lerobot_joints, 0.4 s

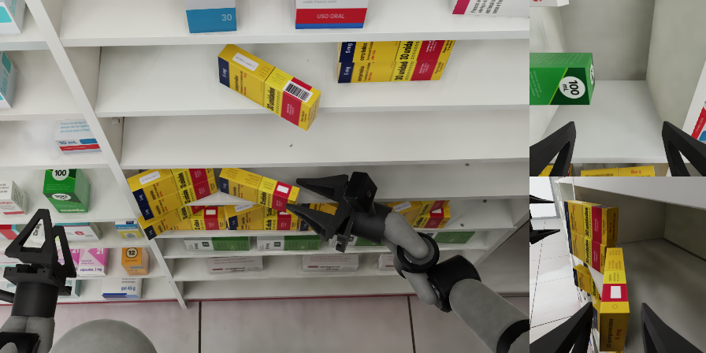R joints 7 20 -28 -63 9 -43 -43, 377 8 -96, 41 91 -6, 91 -41 1, 39. L joints 40 38 16 -92 112 20 -42, 341 369 -89, 100 -9 1, -1 1 100, 70. Camera 16 70 810, 40 -1 -92, -3 -100 0
{"right_j1.pos": 6.7, "right_j2.pos": 20.4, "right_j3.pos": -28.4, "right_j4.pos": -63.4, "right_j5.pos": 9.2, "right_j6.pos": -43.2, "right_j7.pos": -42.9, "right_grip.pos": 44, "left_j1.pos": 40.0, "left_j2.pos": 38.1, "left_j3.pos": 16.0, "left_j4.pos": -91.8, "left_j5.pos": 112.2, "left_j6.pos": 20.1, "left_j7.pos": -42.1, "left_grip.pos": 77}

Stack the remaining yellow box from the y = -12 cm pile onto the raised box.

{"right_j1.pos": 6.1, "right_j2.pos": 16.3, "right_j3.pos": -27.5, "right_j4.pos": -60.2, "right_j5.pos": 6.7, "right_j6.pos": -42.8, "right_j7.pos": -42.7, "right_grip.pos": 37, "left_j1.pos": 40.0, "left_j2.pos": 38.1, "left_j3.pos": 16.0, "left_j4.pos": -91.8, "left_j5.pos": 112.2, "left_j6.pos": 20.1, "left_j7.pos": -42.1, "left_grip.pos": 77}
